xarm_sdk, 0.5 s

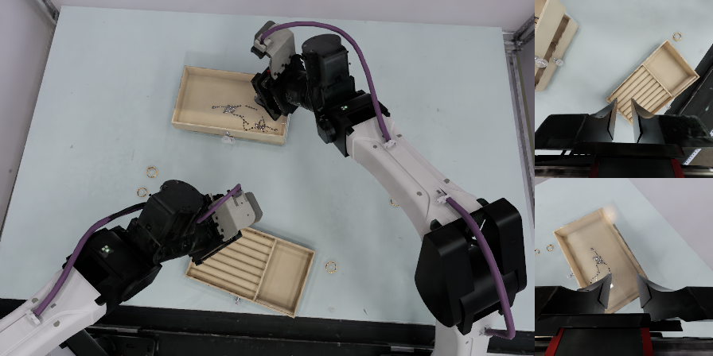R 511 26 123, 52 70 -50, 81 -58 3, 50. L 234 86 102, 33 -56 -76, -87 -50 -1, 27. Camera 147 1 753, 28 2 -96, 6 -100 0
right.set_servo_cartesian([511.5, 26.2, 123.4, 177.0, -60.2, 57.1])
right.set_gripper_position(489)
left.set_servo_cartesian([234.4, 86.2, 102.0, -178.9, -40.8, -60.9])
left.set_gripper_position(261)

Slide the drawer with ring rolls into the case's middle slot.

right.set_servo_cartesian([502.4, 18.7, 96.0, 180.3, -55.5, 53.9])
right.set_gripper_position(487)
left.set_servo_cartesian([162.2, 75.9, 103.9, -180.6, -29.5, -86.1])
left.set_gripper_position(255)
